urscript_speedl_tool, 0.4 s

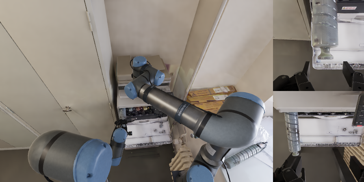R 15 693 598, 0 100 0, 99 0 10, 80. L -106 943 444, -4 89 45, 99 0 10, 58. Camera 983, 0 72 69, 100 0 0

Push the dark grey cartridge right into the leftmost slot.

speedl(in_tool([0.000, 0.000, 0.000, 0.00, 0.00, 0.00]), a=5) # right
rq_move(22) # right
speedl(in_tool([-0.001, 0.001, 0.054, 0.01, 0.05, 0.00]), a=5) # left
rq_move(87) # left
